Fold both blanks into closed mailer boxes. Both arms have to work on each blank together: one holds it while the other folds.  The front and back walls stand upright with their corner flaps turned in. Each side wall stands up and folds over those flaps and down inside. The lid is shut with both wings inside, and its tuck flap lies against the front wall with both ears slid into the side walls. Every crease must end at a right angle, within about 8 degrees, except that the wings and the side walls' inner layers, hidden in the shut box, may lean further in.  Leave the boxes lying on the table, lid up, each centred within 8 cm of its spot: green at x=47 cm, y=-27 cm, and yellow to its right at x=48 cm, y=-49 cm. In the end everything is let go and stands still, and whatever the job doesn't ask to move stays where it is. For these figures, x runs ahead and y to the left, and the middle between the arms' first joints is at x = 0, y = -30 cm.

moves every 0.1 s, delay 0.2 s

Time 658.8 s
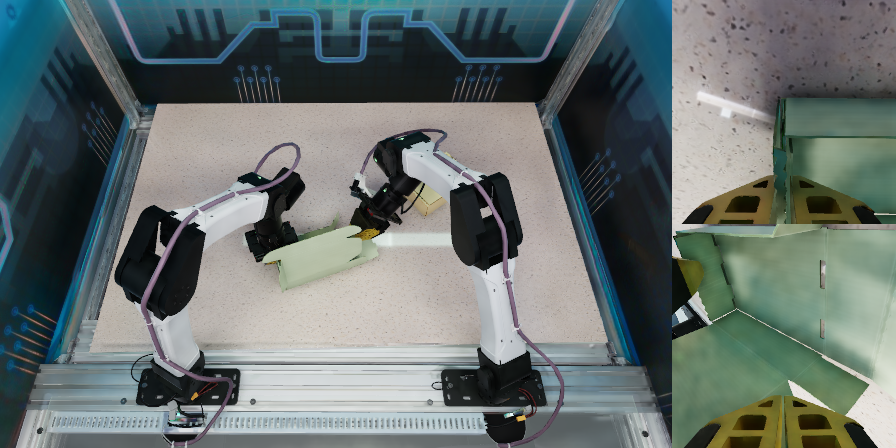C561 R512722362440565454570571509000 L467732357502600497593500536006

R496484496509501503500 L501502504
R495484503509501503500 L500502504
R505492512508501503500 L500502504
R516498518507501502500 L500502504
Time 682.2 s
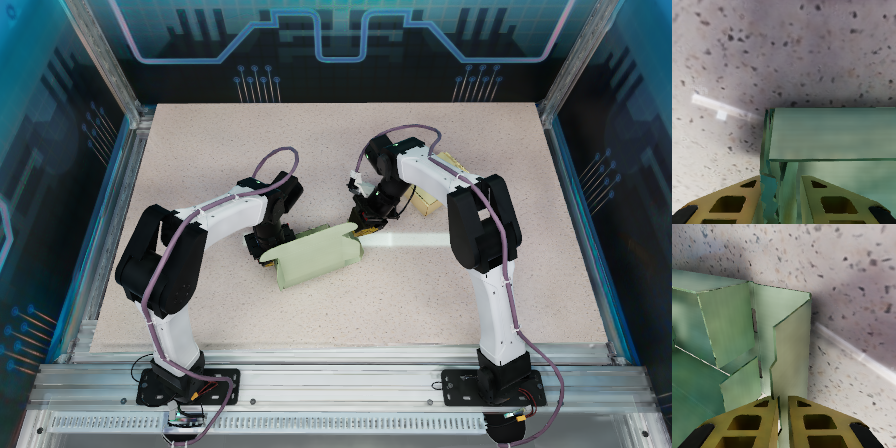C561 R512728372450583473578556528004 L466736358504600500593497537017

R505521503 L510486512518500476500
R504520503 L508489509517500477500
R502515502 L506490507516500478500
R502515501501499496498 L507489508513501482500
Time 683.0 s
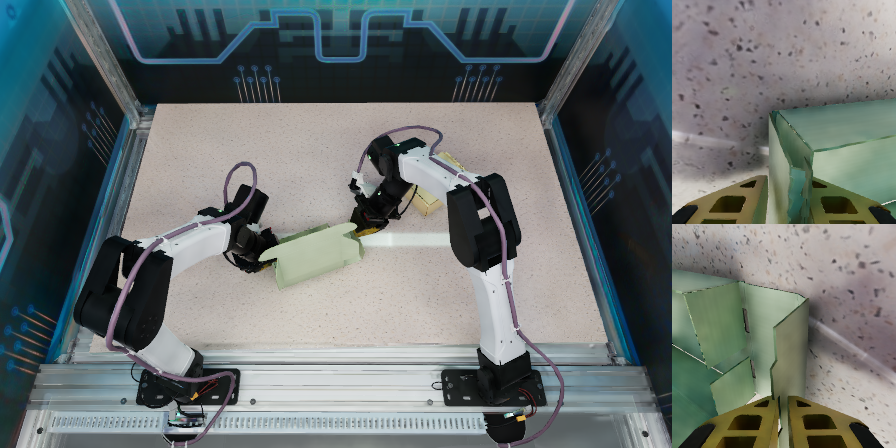C561 R513729372449582472577557527003 L465735359531593519586464537017

R502515501501499496498 L506490503506502494500
R503515501501499496498 L505491503505502495500
R503515501500499496498 L504493503503501496500
R503515501500499496498 L504496503502501497500
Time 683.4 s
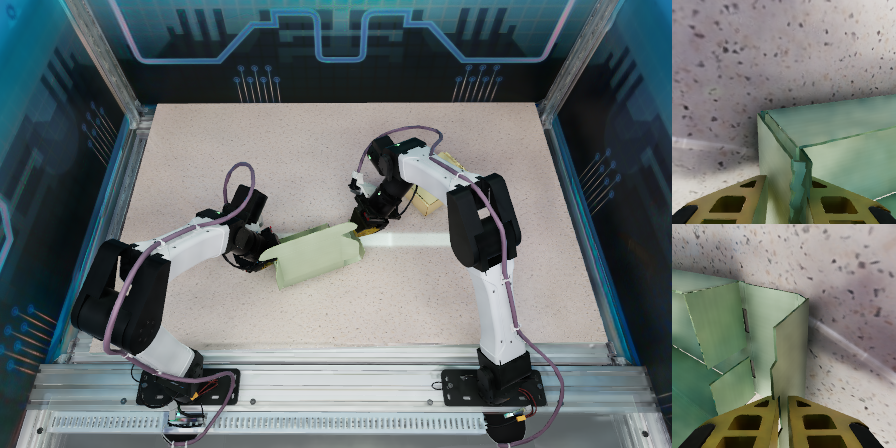C561 R513729372449582472577557527003 L466734359534592521585461535017

R503515501500499496498 L504497503502501497500
R503515501501499496498 L504497503
R503515501501499496498 L504497503
R503515501501499496498 L504497503
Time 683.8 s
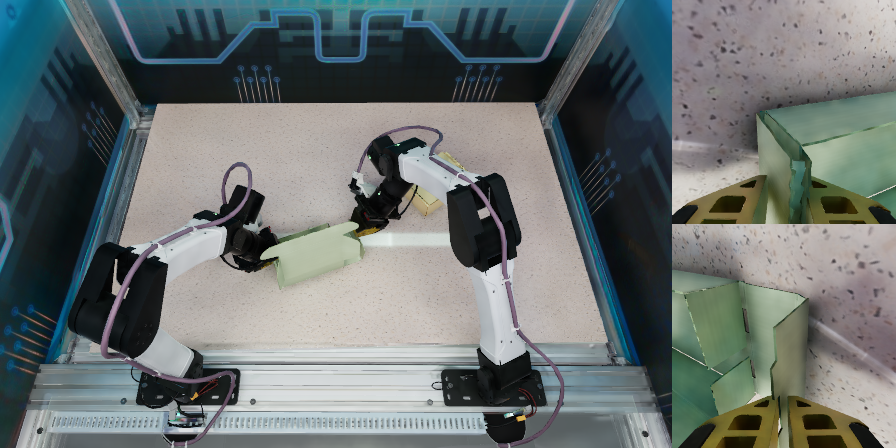C561 R513729372449582472577557527003 L466734359535591522584459535017

R503515501500499496498 L504497503
R503515501500499496498 L503497503
R503515501500499496498 L503497503
R503515501501499496498 L503497503
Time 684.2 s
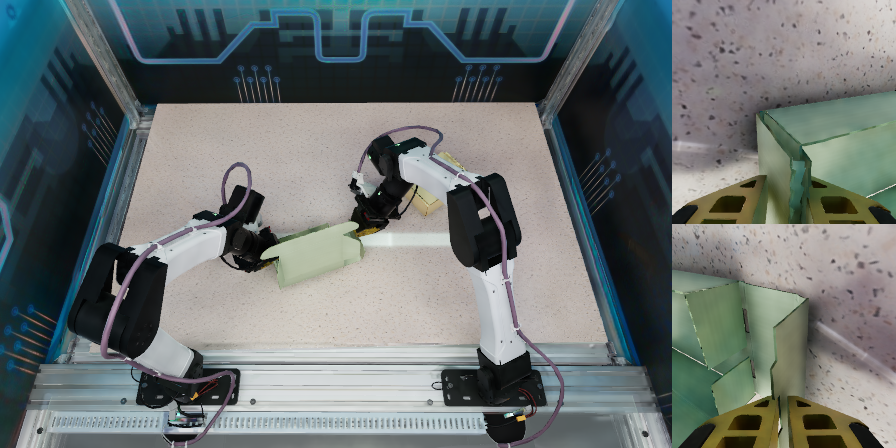C561 R513729372449582472577557527003 L466734359535591522584459535017

R503515501501499496498 L503498503
R503515501501499496498 L502498503
R503515501500499496498 L502498503
R503515501500499496498 L501498503
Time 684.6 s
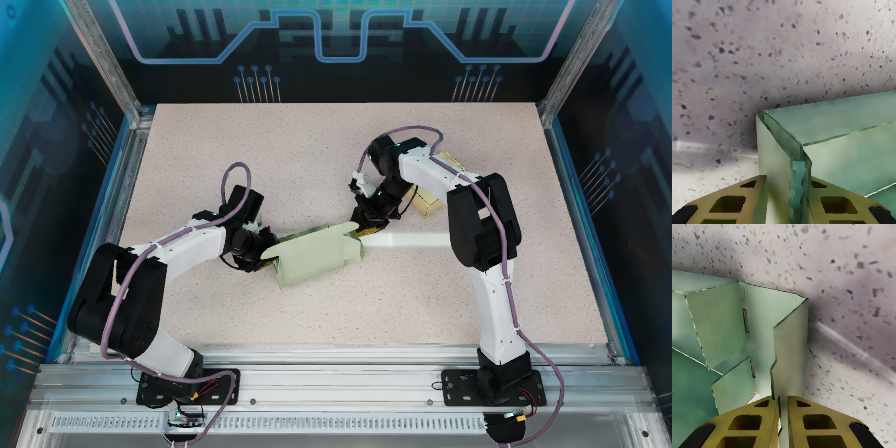C561 R513729373449581472577558527003 L466733359536590522584458535017

R503515501500499496498 L501498503
R503515501501499496498 L501498503
R503515501501499496498 L501499503
R503515501501499496498 L501499502
R503515500501499495498 L501499502
R503515500501499495498 L501499502
R503515500501499495498 L501499502
R503515500501499495498 L501499502
R503515500501499495498
R503515500501499495498
R502515500501499495498
R502515500501499495498
R502515500501499495498
R502515500501499495498
R501511500500499497498
R500506499500499498498
R500502500500500499498
R498499501501500500498
R498499500501500500524 L500500500500500501509
R497499500501499500524 L498500499499500501509
R497499499501499500515 L495502496497500502505
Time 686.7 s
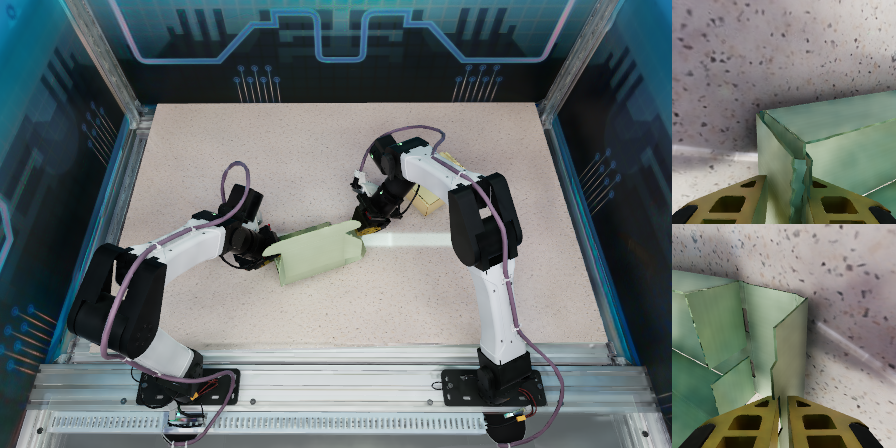C561 R514729373449581473577558526007 L467733361538589524583456533019

R497499499 L490507490494499505500
R498499499501500499500 L488509488493499506500
L487509489493499506500
R499499499503500491500 L487509489493499506500
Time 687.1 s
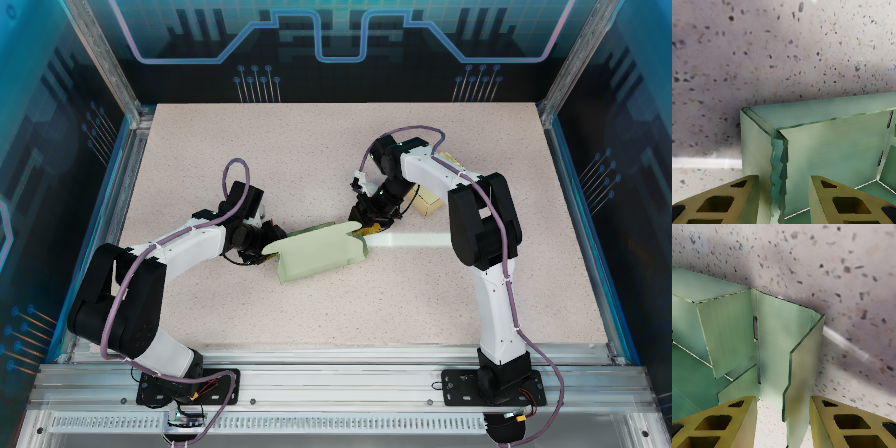C561 R514730373449581473577558526026 L469731363541587528582451531025

R500499499504501484500 L487510488493499506500
R500497500506502479500 L487511486493499506500
R500493503507503478500 L487511486492499506500
R502496504508504475500 L488511486492499506500
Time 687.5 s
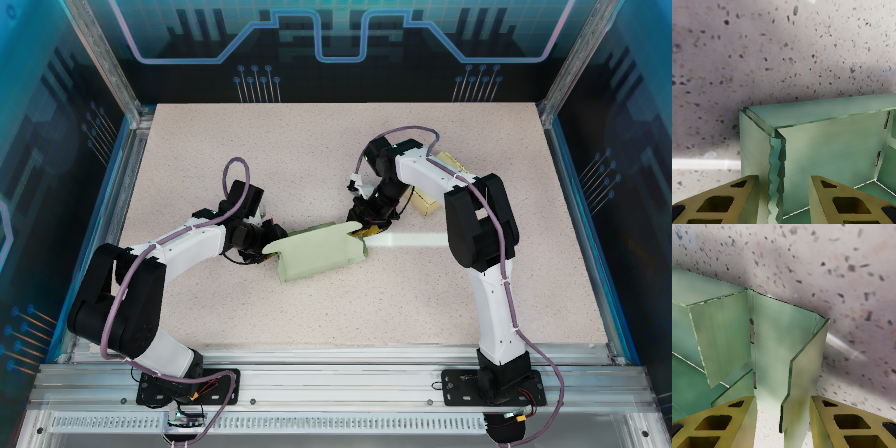C561 R512731372457587475582549531026 L469730364542586528582451530025

R504501503509505473500 L488510487493499506500
R506506501506504478500 L489509489494499505500
R507508500504504484500 L491507493495499504500
R508507502502504488500 L493506495497499503500
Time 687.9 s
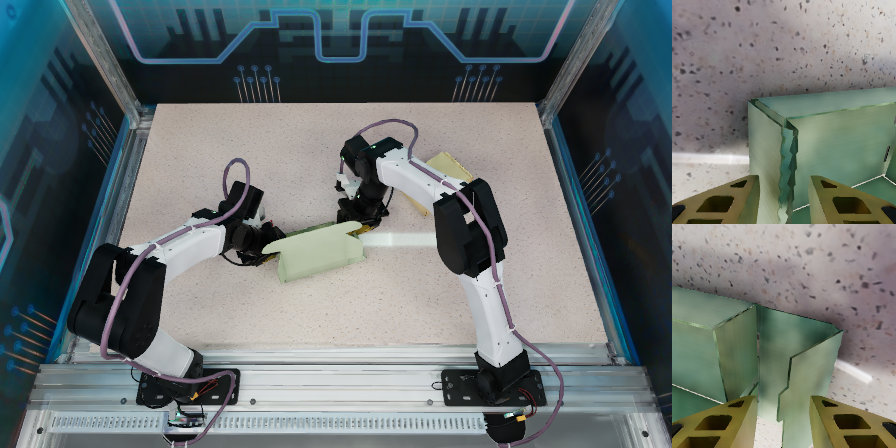C561 R509731372476596484589528535026 L468731361540588524583454531025

R507506502502504490500 L496504497498499502500
R506503503501504493500 L498503499
R504500501501503495500 L499502500
R504500501500503495500
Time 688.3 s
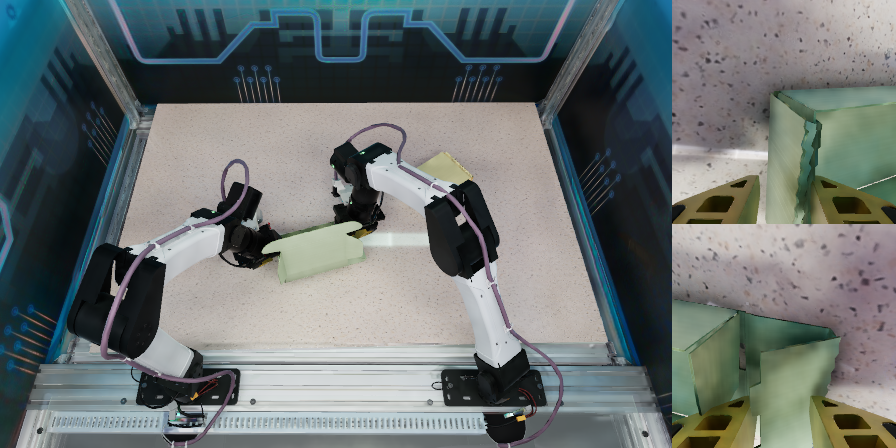C561 R510733372482597486591522534026 L466732360538590523584457533025

R504500502500503496500
R504500502500503496500
R504500501500502496500
R504500501501502496500
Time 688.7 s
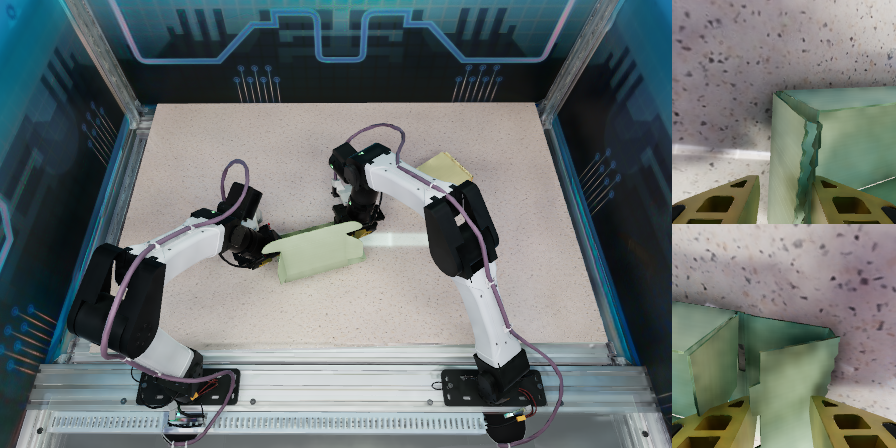C561 R510734372483598486592521534026 L466732360538590522584457533025

R504500501501501497500
R504500501
R504500501
R504500501
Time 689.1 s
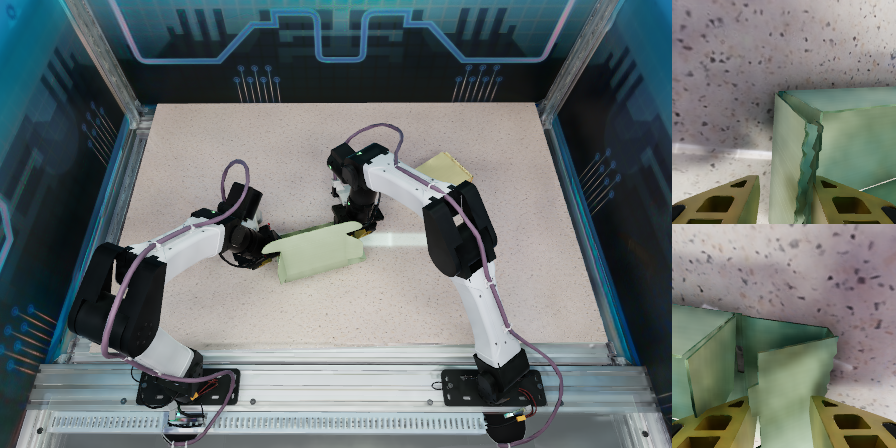C561 R510734372485598486593519533026 L466733360537590522584457533025

R504499501
R503500500
R502499500
R502500500
hold
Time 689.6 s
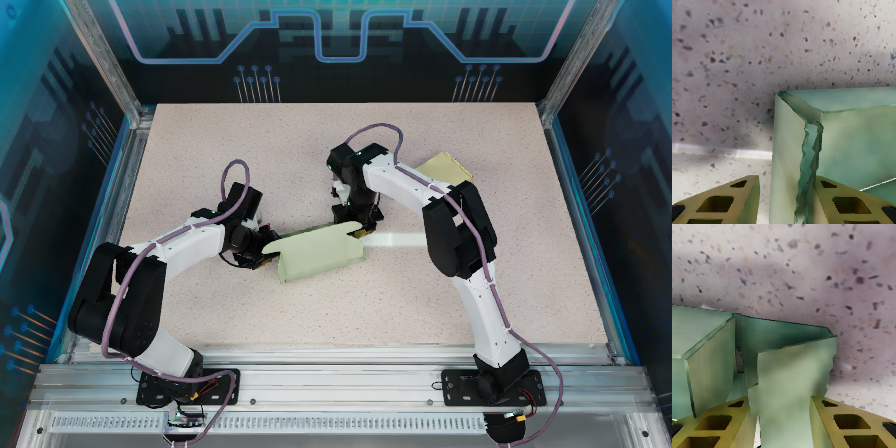C561 R510734372486598487593518533026 L466733360537590522584457533025

R498499499
R496499499
R496499499499500503500
R497499499
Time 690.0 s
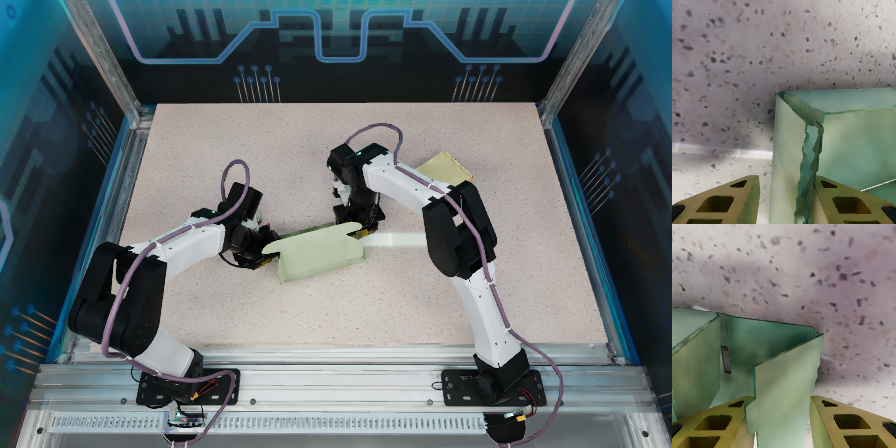C561 R511734372488599487593515533026 L466733360537590522584457533025

R502496501500504500500
R507494502500508497500
R511492503501508496500
R514490505502506494500
R514490506503503494500
R512490507504502494500
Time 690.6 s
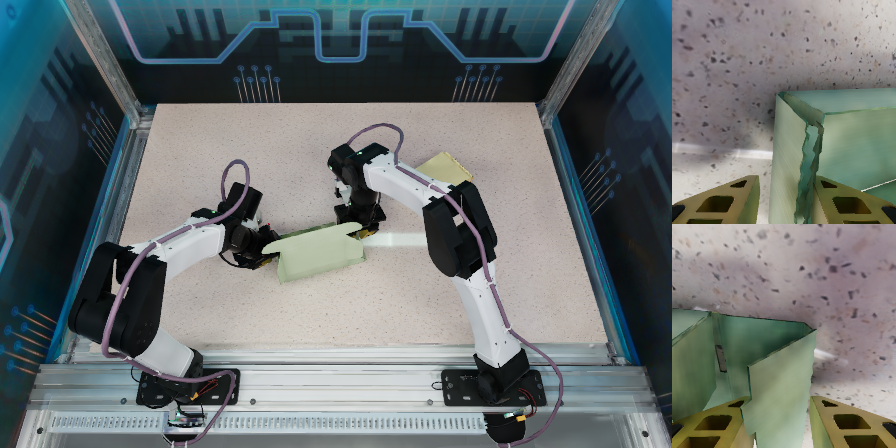C561 R513734372490599487595513529026 L466733360537590522584457533025

R508491506504502496500
R505492506503502497500
R502496505503502497500
R500501504504502497500
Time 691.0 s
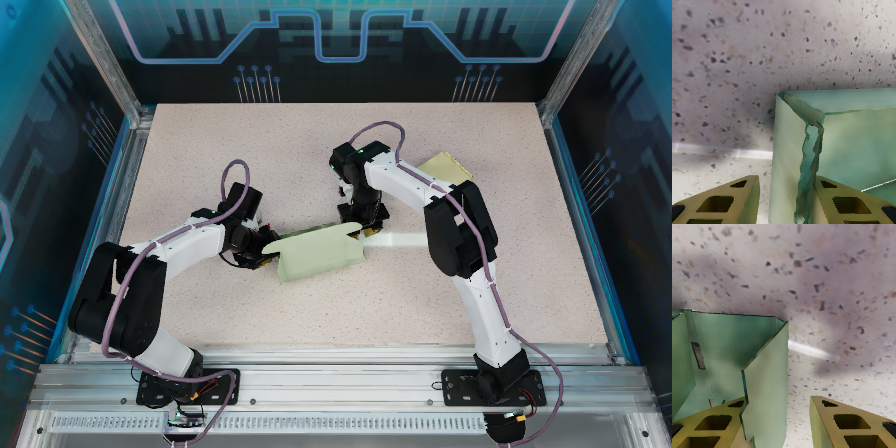C561 R515733373495599488595509529026 L466733360537590522584457533025

R499503502503502497495
R497505501502502498495
R497504500502501499489
R496504500501501499491
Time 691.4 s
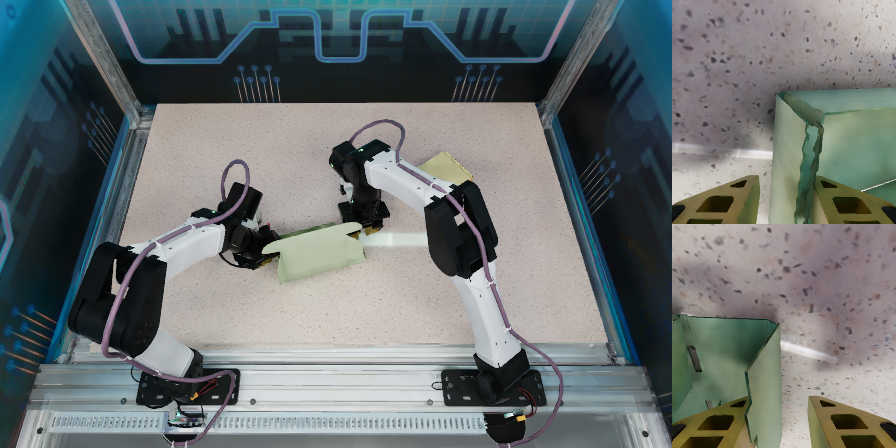C561 R515733374496599489596507527022 L466733360537590522584457533025

R496503500502500499483
R496503500502500499487
R496502501
R497503501
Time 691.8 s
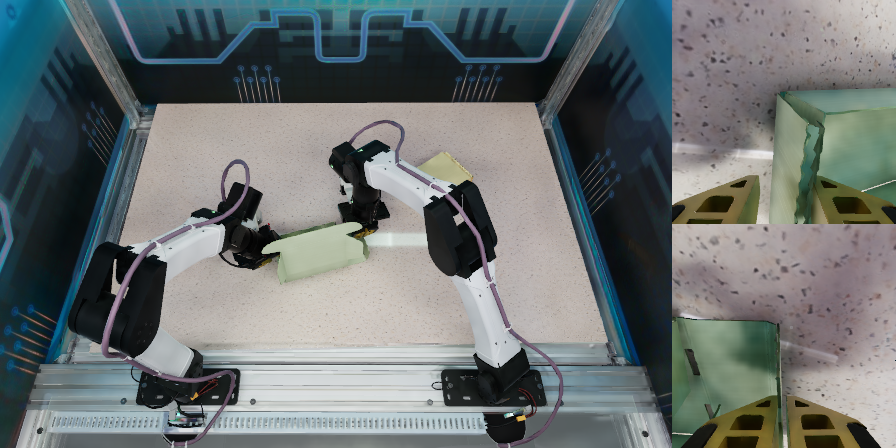C561 R515733374496599489596507527001 L466733360537590522584457533025

R497502501
R497502501
R497502501
R497502501
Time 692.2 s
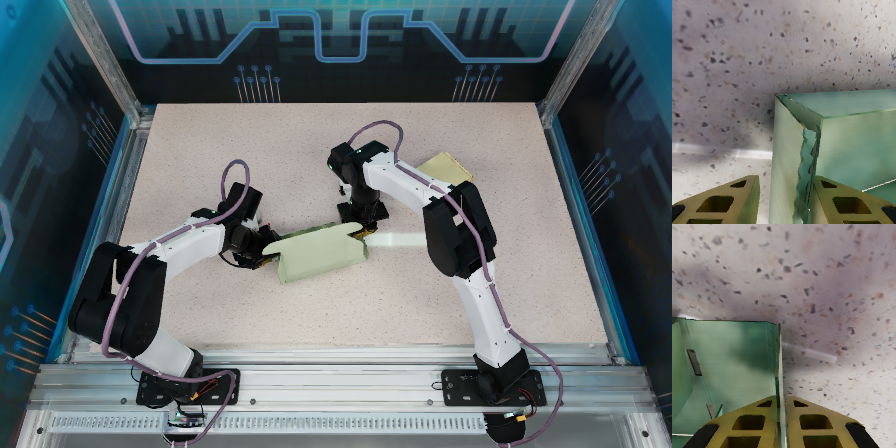C561 R515733373497599490596505527001 L466733360537590522584457533025

R498502501
R498502501
R498502501
R498502501
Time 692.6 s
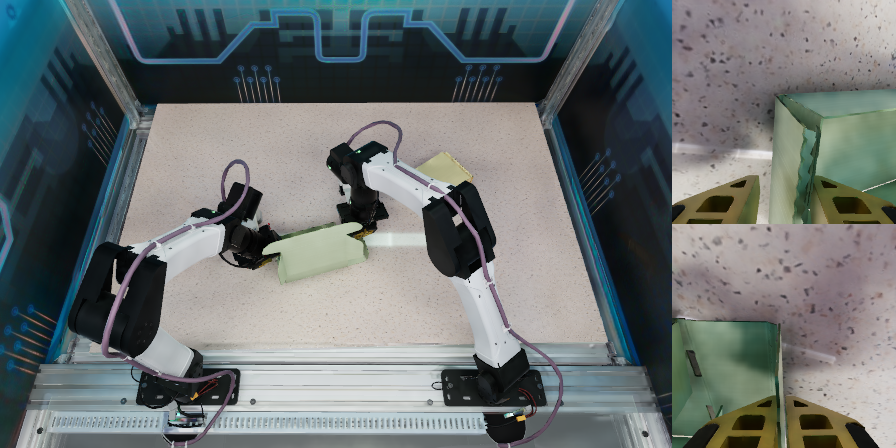C561 R515733373498600491596505526001 L466733360537590522584457533025

R498502501
R498502501
R498502501
R498502501
R498502501
R498502501
R498502501
R498502501
R498502501
R498502501500500501514
R498502501500500501514
R498502501500500501510
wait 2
R502499499
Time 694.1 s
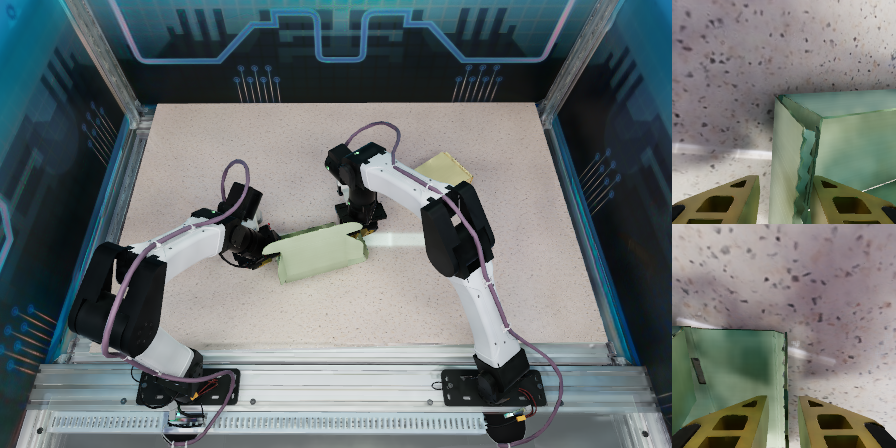C561 R514734374497600491596505527014 L466733360537590522584457533025

R502499499
R501499499
R502499498
R502499498
R503500494497500499505
R504500489495501499505
R505501486493501498500
R506502482492501498500
R505501484493501498510
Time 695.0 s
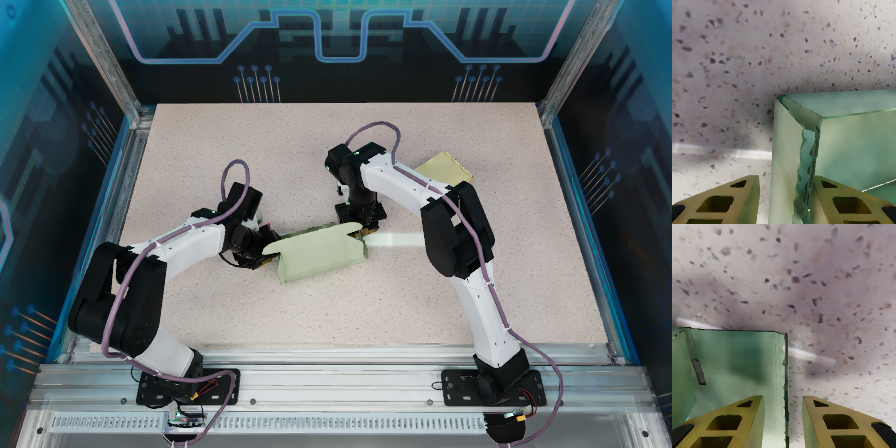C561 R514734374498600491596505527018 L466733360537590522584457533025

R503501487494501498510
R502499490495501499511
R501499491496501500507
R500499492496501500509
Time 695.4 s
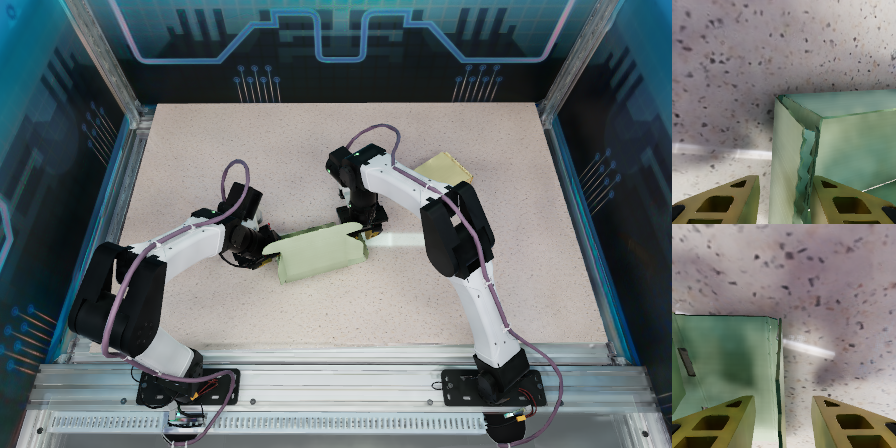C561 R515735372499599488596504526031 L466733360537590522584457533025

R500499492496501500505
R500499493497500499507
R500499495498500500505
R499500497
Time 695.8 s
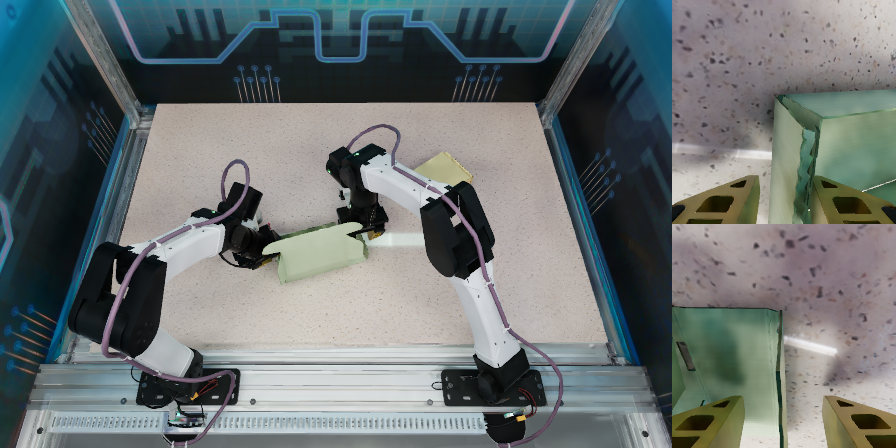C561 R515734371499599486597505525041 L466733360537590522584457533025

R498500498
hold
hold
hold
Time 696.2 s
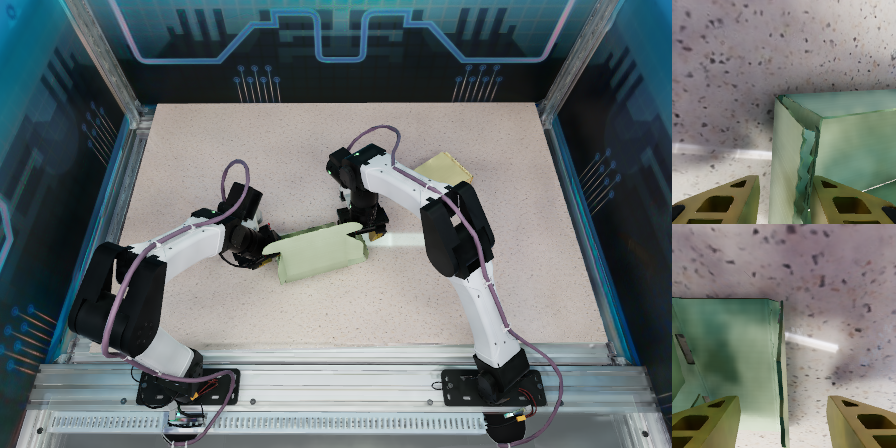C561 R515734370499599485597505525043 L466733360537590522584457533025

hold
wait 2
R501500500500500500481 L501500501500501500500
R501500501500500500481 L502500502500502500500
R501500501500500500490 L503500504500503500500
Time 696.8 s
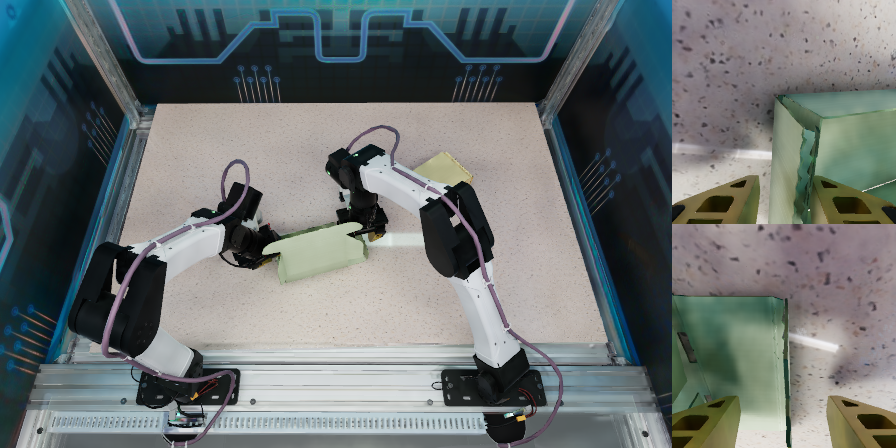C561 R515734370499599485597505525039 L466733360537590522584457533025

R501500502 L503502504500504501500
R500499505503500501490 L502505502499505501500
R499499508505500501490 L502507501498506501500
R498499510506500502495 L502507500498506501500
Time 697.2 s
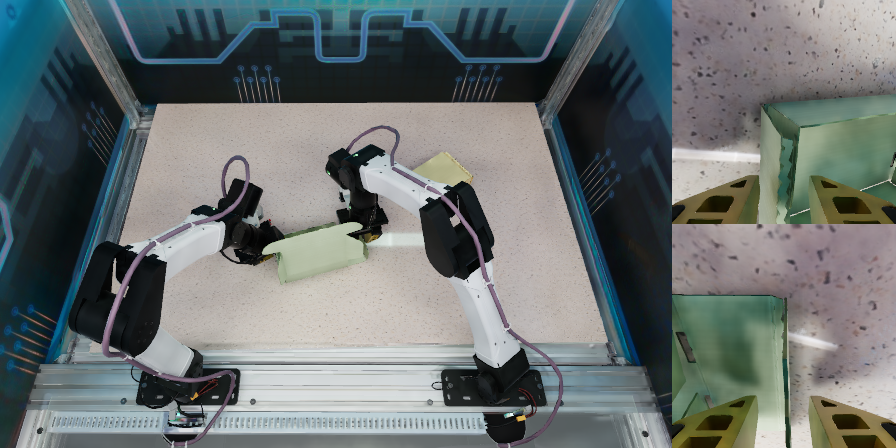C561 R515735370499599485597505525020 L467731363538589524584456532025

R496496515509500503500 L503506501498506501500
R495494515509500503485 L502506498497505501500
R496493514508500502485 L501507496497504501500
R496491513507500502500 L500507494496504501500
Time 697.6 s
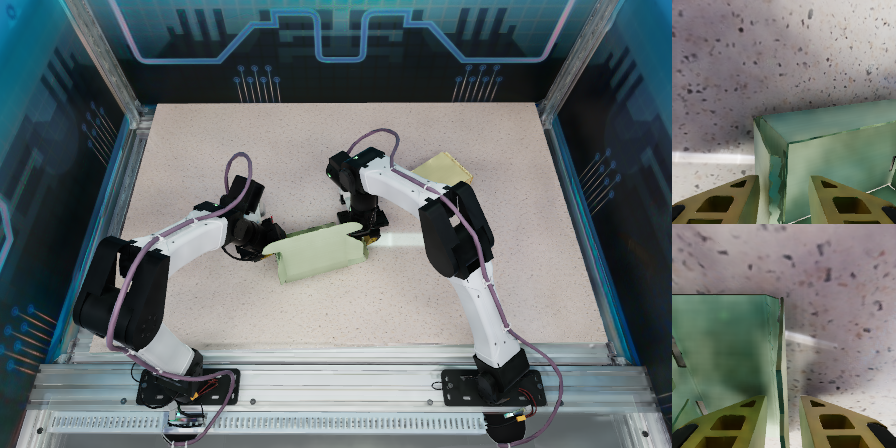C561 R515736369499599484597505525003 L468731365538589524585456529025

R496491513507500502500 L500508493496503501500
R496491513507501503500 L500508493496503500500
R496491512507500503500 L500508492496503500500
R496491512507500503500 L500507493496503500500
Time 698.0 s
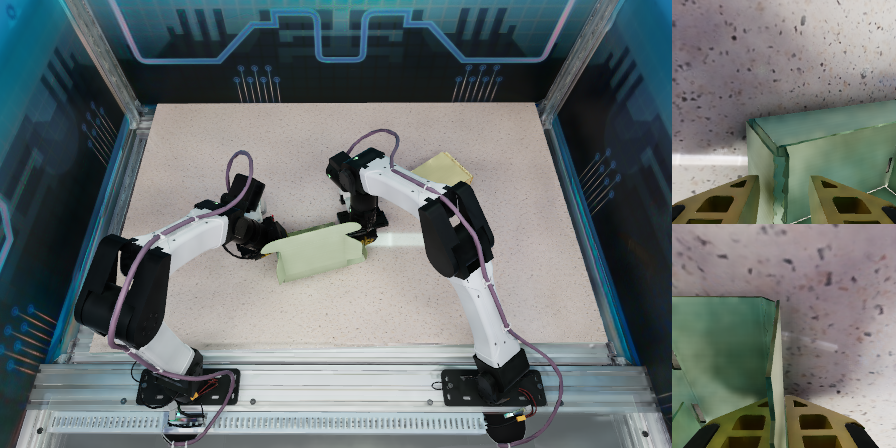C561 R515736369499599485597505525001 L468731365538589524585456528025

R496491512507500502500 L501505493497502500500
R498492509505500502500 L501503494497501500500
R500494504 L501501496
R501496501 L501501497
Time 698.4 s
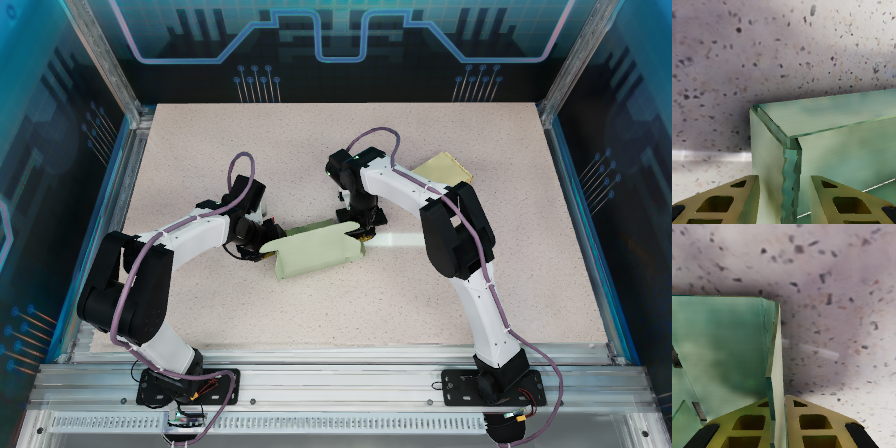C561 R514736371497599489596506526001 L468733364538590521586457527025

R502498500
R502500499
R502501498
R501501498
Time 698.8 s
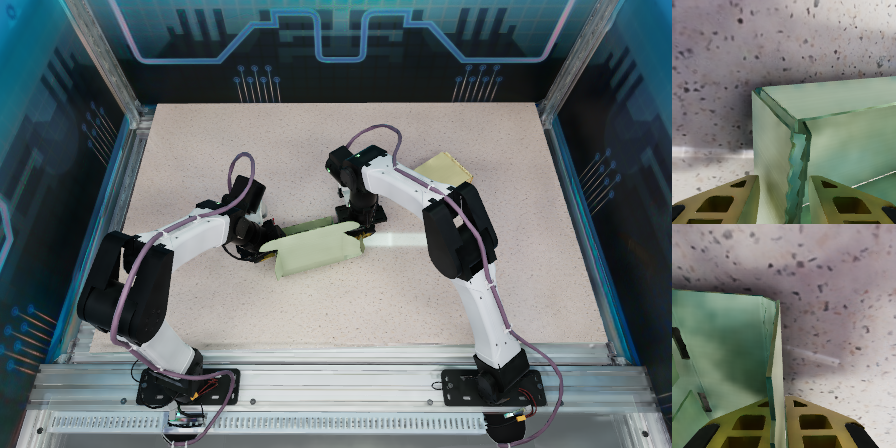C561 R514734372496600491596506526001 L468733363538590520586458528025

R501501498
R501501498
R501501498
R501501498
R502501498
R501501498
R501500498498501498500 L499500502
R500498497497501496500 L498500504500501500500
R500493498497501496500 L498499506
R498489499498501496500 L498497508
R495490497498501496500 L497496510
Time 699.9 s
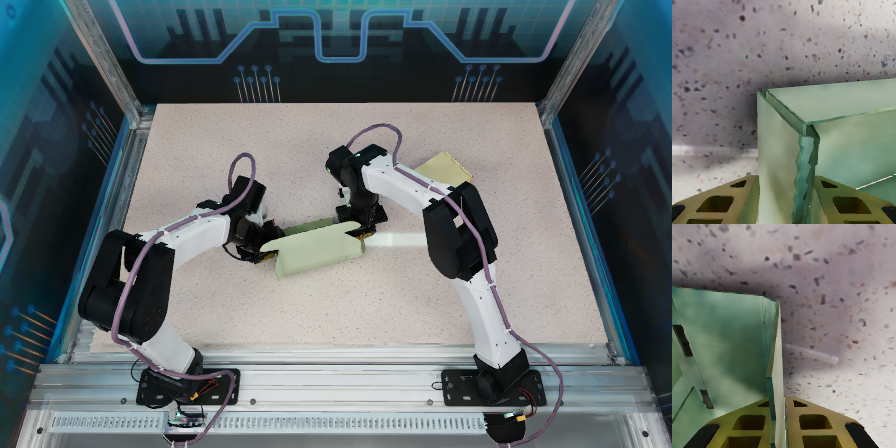C561 R514732372497600491597505525000 L468734363538591519587458528025

R492490494497501495500 L497496510
R488492492497501495500 L497497509
R486495491497501495500 L497497509
R485501490496501495500 L498497507
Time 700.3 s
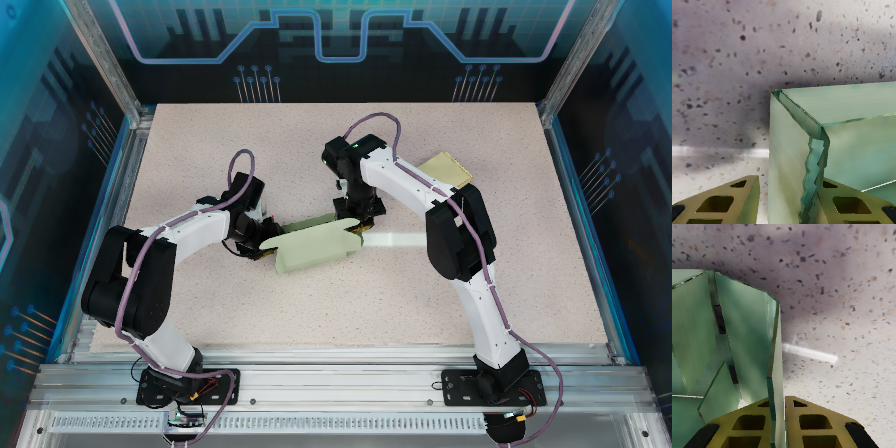C561 R512725373497600492597504525000 L467733365538591519586458528025

R485504491496501495500 L498497506
R485507492497501495500 L499497504
R485509492497501495500 L499497503
R487511493497501496500 L499497503
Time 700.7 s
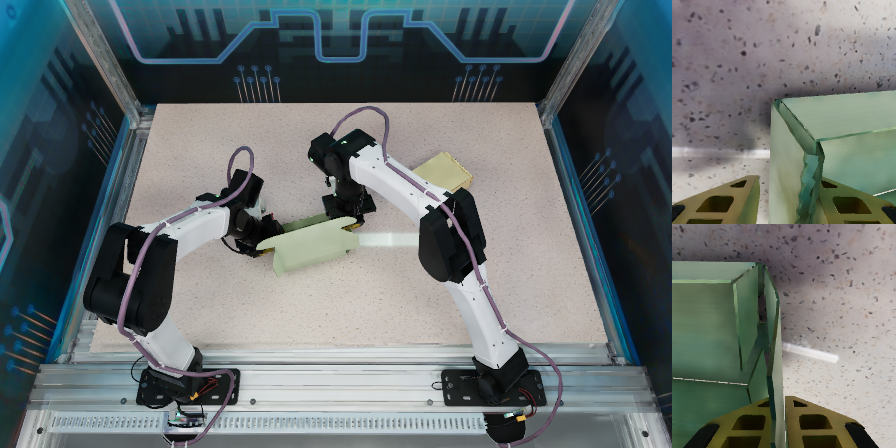C561 R507721371498600493597503525000 L467733367538591519587458527025

R489512495497501496500 L499497503
R494513496497501496500 L499497503
R497513498497501497500 L500498502
R498513498497501497500
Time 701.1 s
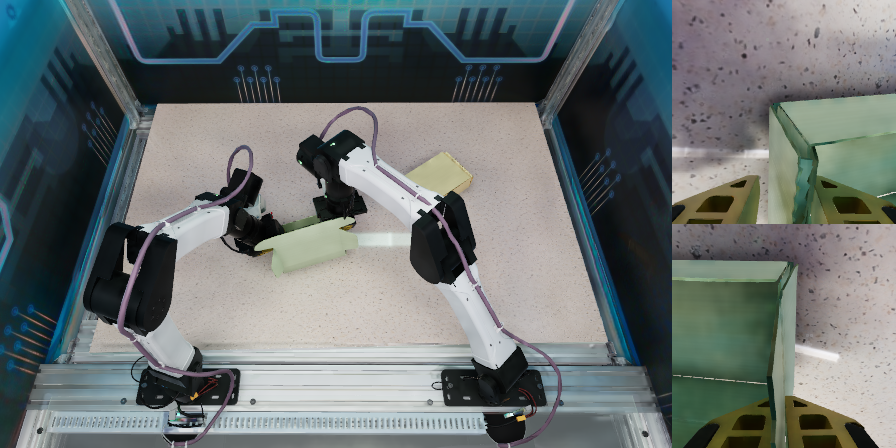C561 R502720370500600493597502525000 L466733367538590519587458527025

R498513498498500497500
R498512498498500497500
R498513498498500497500
R498511498498500498500
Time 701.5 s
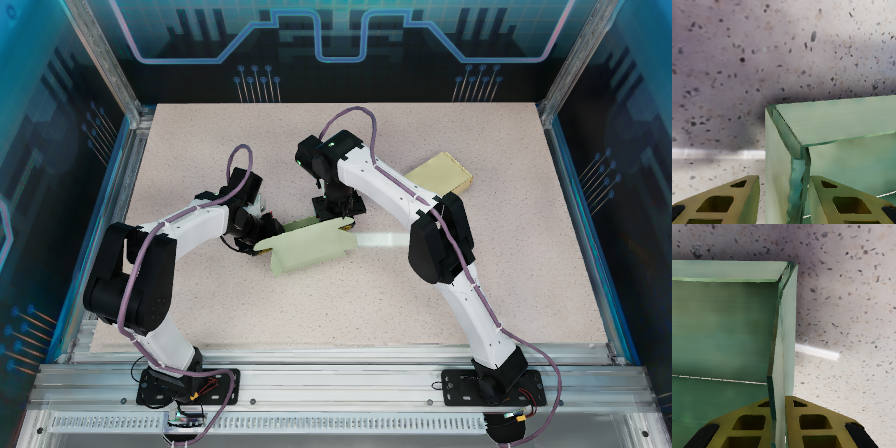C561 R502721370500600493597502525000 L466733367538590519587458527025

R499507499
hold
hold
hold
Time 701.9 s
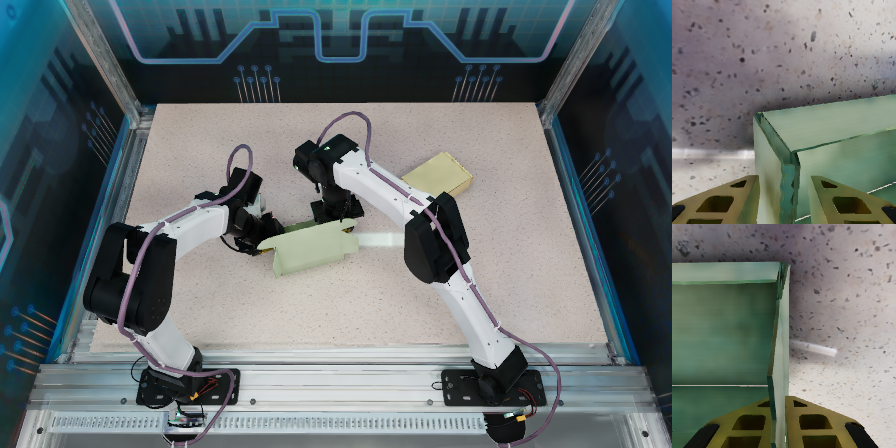C561 R502724369503600491597500525000 L466733367538590519587458527025

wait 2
R500499500500500500522
R500499500500500500522
R500500500500500500515
hold
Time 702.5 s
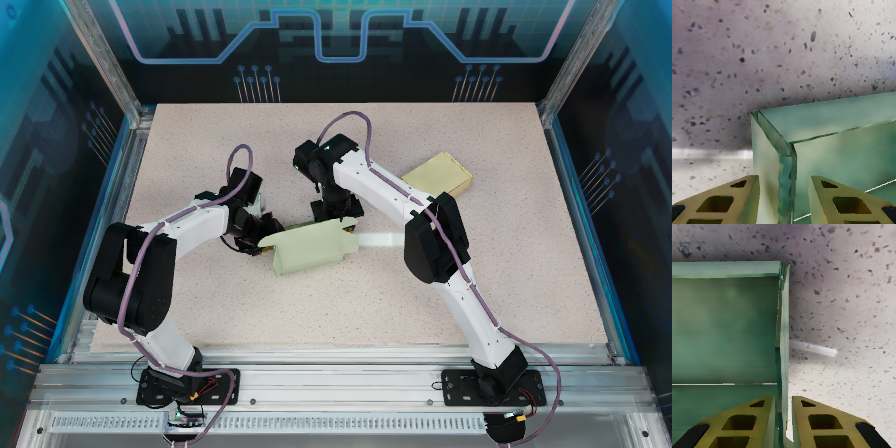C561 R502724369502600491597500525014 L466733367538590519587458527025

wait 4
R499500500
R498501500500500501500
R493498505500500507526
R489495510501500513526
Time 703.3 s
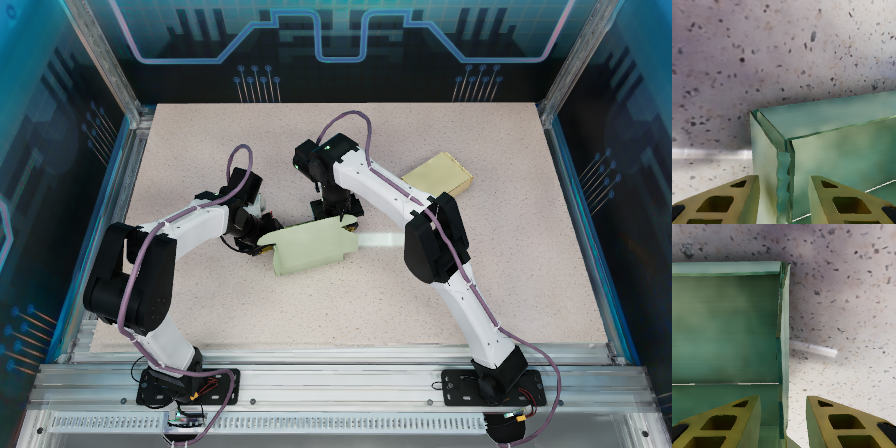C561 R502724369502600491597500525022 L466733367538590519587458527025

R485493514502499518513
R482490517502499522500
R488484519501499525500
R492477520500500528500
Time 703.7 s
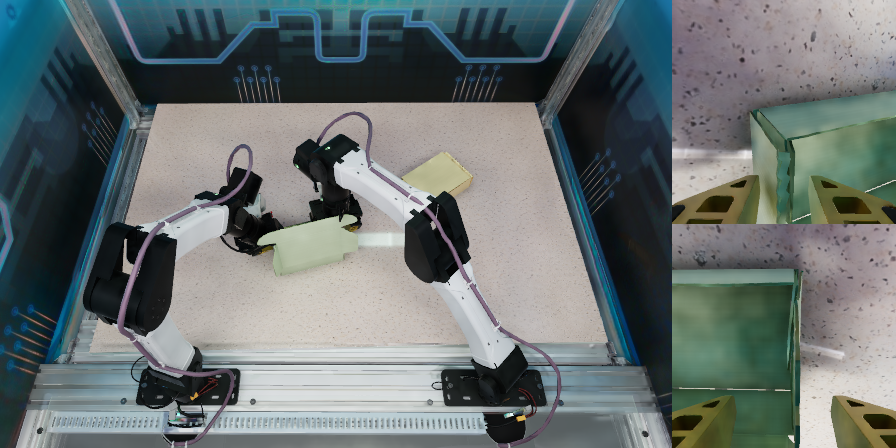C561 R500725370497599490597506524048 L466733367538590519587458527025

R494475516501499524500
R492475512503498518500
R488478507504496514500
R488480503504496511500
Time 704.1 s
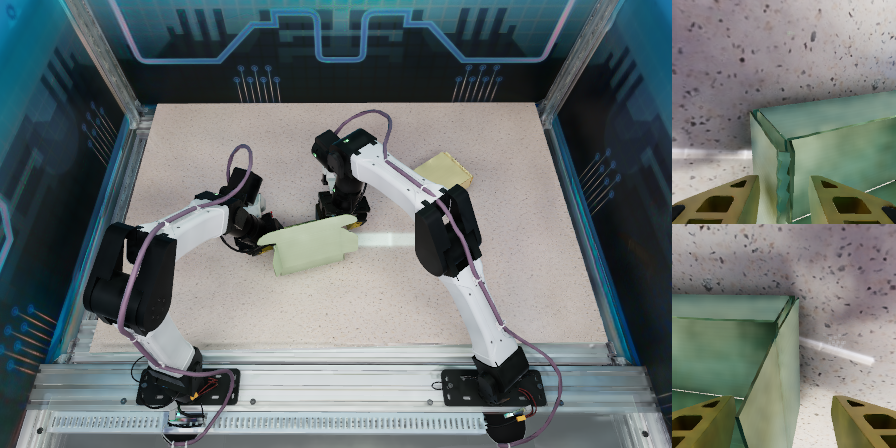C561 R502725375480597486596522519048 L466733367538590519587458527025

R489481503505496510500
R490481504505497509500
R492483503504498508500
R495488502503498505500
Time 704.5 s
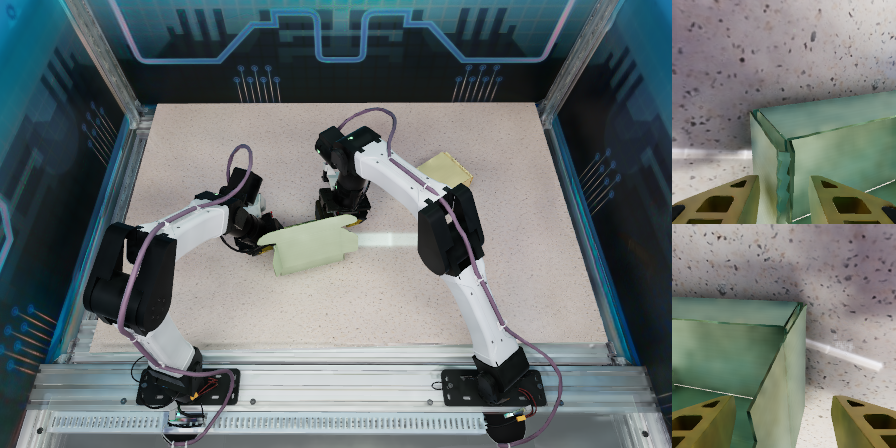C561 R500724375477596486594526521048 L466733367538590519587458527025

R498496501
R500503500
R501504500
R502504500
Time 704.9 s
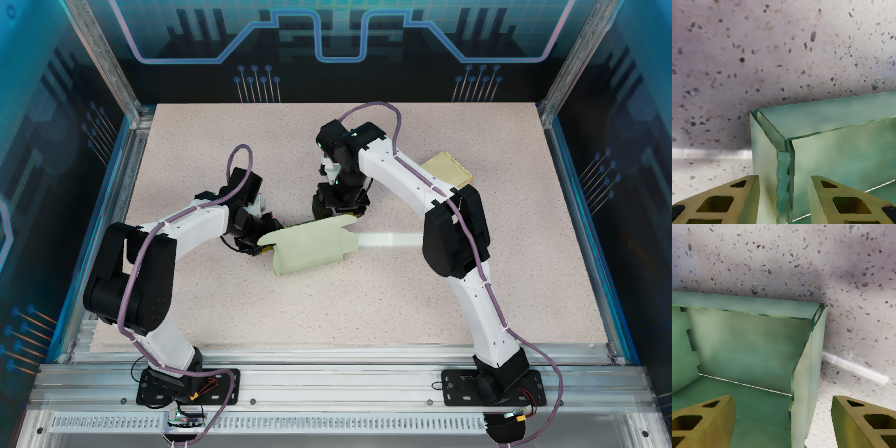C561 R499719376471595489592531524048 L466733367538590519587458527025

R501503500
R501503500
R501503500
R501503500
R501503500
R501503500
R501503500
R497502499499501499500
R494502498499502499500
R490501498
R485500498500502498500
R482502497501502498500
R482506496500502497500
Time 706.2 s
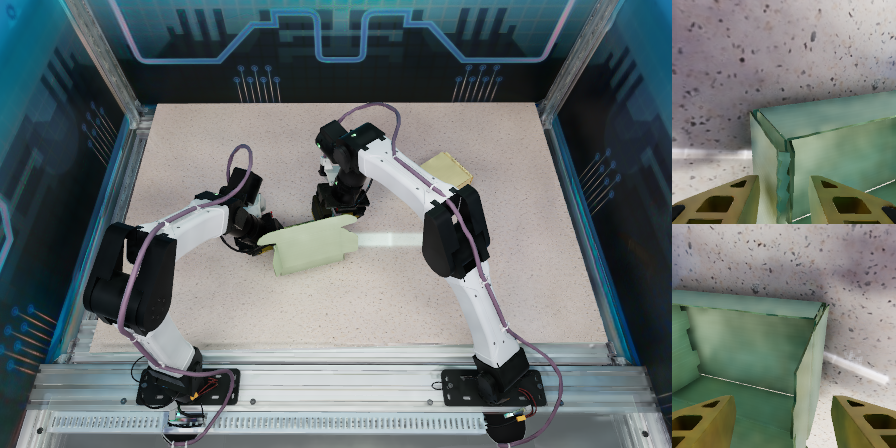C561 R498719375471595489592531524048 L466733367538590519587458527025

R487512496499503495500
R488514500500503495500
R492516500500503494500
R494516500501503494500
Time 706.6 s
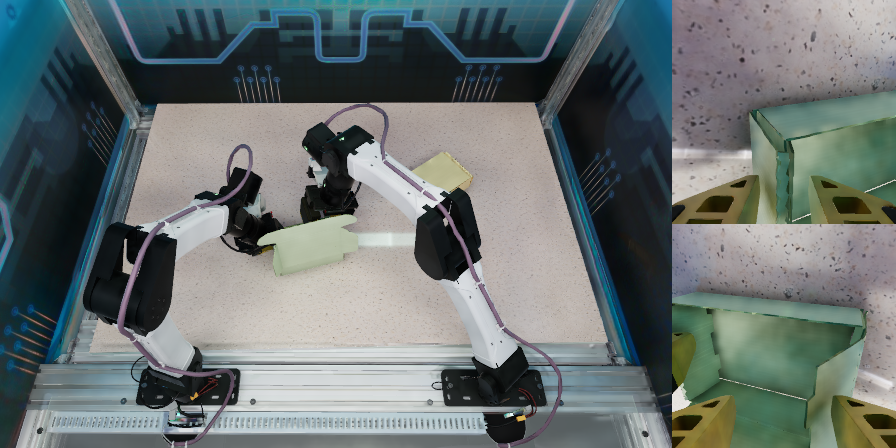C561 R492719374470595490591531526048 L466733367538590519587458527025

R496516501501503494500
R496517502501503495500
R498517503501503495500
R499518503501503495500
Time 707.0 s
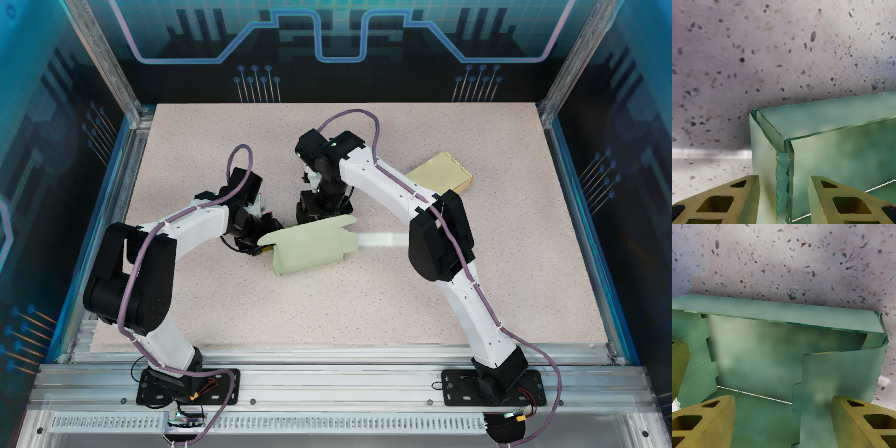C561 R490722373474596489593528525048 L466733367538590519587458527025

R500515502501502495500
R501514501500502495500
R502505500500502496500
R502497500499502496500
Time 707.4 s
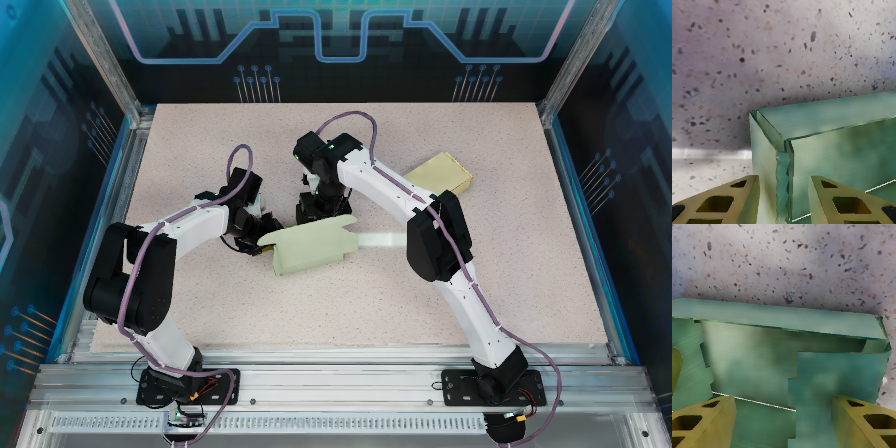C561 R490724373475596490593527525048 L466733367538590519587458527025

R505490503500502496492
R508485505501502497492
R517494504500502495488
R523502504500501493492
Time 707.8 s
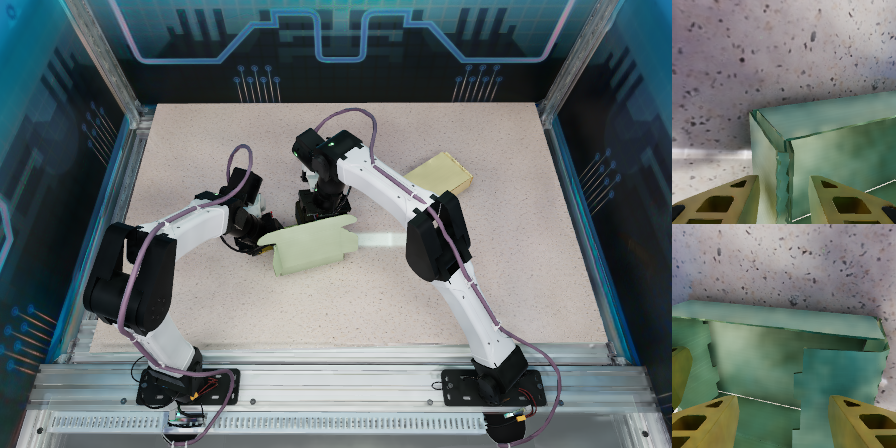C561 R489720374474596492593527526041 L466733367538590519587458527025

R528503505501502493500
R532504505501501493500
R525498505502501495500
R513488508504501499500
